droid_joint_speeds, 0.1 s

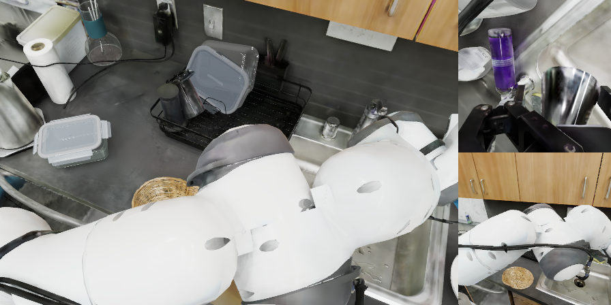R joints -59 62 22 -69 -17 153 -86, 625 -582 288, 39 -20 -90, -64 65 -42, 80. Camera 28 -276 1016, 54 22 -82, 37 -93 0

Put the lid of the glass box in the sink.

[0.01, 0.00, 0.00, 0.02, 0.01, -0.02, -0.01, 0.10]
